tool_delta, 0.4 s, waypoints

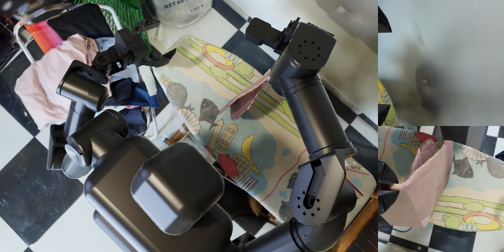R 235 938 286, -6 99 -10, 49 12 86, 9. L -54 1028 456, 83 24 50, 51 4 -86, 94. Camera 1221, 0 99 17, 100 0 0

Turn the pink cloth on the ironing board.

R553492506495500499491
